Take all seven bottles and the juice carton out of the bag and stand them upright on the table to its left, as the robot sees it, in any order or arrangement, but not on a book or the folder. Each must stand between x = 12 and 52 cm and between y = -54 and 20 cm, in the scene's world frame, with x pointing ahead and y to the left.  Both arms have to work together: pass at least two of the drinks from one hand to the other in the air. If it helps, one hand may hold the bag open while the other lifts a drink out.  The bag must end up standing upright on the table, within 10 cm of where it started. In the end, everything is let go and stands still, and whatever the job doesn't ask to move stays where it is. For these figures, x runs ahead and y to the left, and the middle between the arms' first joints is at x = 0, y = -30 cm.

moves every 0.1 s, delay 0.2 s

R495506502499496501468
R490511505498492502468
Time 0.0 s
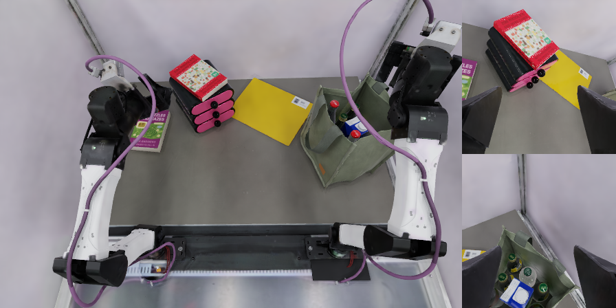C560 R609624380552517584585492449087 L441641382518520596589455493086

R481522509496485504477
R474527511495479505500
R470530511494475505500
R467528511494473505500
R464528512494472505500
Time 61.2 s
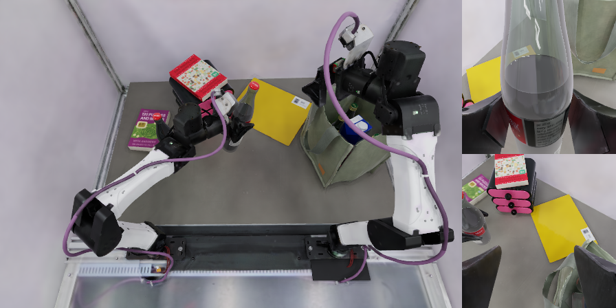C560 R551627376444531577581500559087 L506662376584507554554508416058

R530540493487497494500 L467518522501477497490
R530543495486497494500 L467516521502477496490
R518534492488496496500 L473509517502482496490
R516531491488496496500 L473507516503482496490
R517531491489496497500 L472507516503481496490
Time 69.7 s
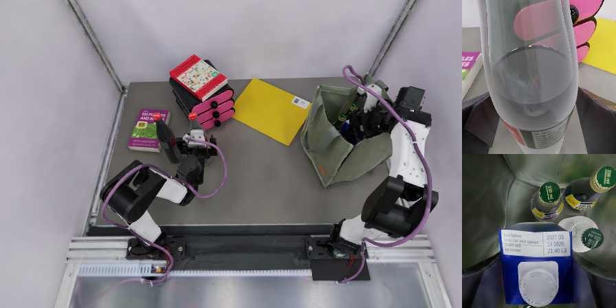C560 R596691381465571561588502548059 L463704388502497600600502498080

R478411488512500504490 L487455455499496501500
R480421493514500503490 L485478472496495504506
R481414490518500504490 L478481481494494507506
R484429493517498504490 L482495493493495508505
R483415491521498505490 L478478492495496507500
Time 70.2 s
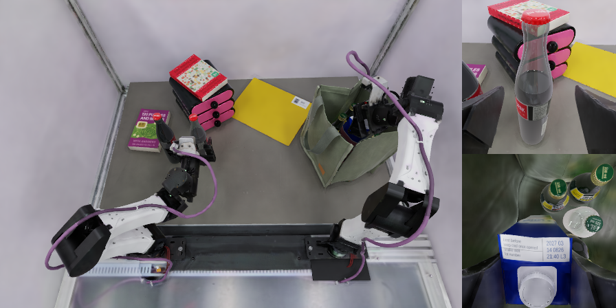C560 R594679376466573559589506544059 L463683372505489599600494494083

R483425496521497504490 L482474495499497503500
R485410495526498506490 L474461495500497502500
R486420499525496505490 L480474498499497503500
R486406498529496507490 L474466497498498504500
R485419502528494506490 L483474498499500503500
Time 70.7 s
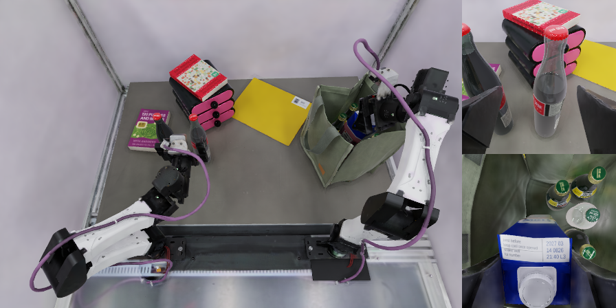C560 R593666372467571562591507541059 L456677369502493600600498498085

R485408503531494508490 L477465497499501503500
R484424506528493507490 L485475497
R485411506531493509490 L479466495
R485424508529492506490 L487475496
R485419510531492507490 L487475496
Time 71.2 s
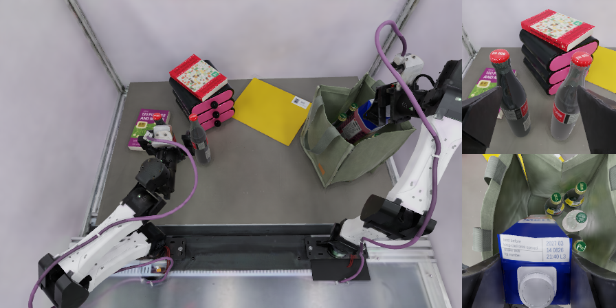C560 R594650369468561572593507536059 L447667368499494600600500501085

R484416511533491506490 L492480496
R484425511531491505490 L495484497
R484417511533490504490 L493481497
R483428509531489502490 L495482497
R483430508530489500490 L495481497503501498500
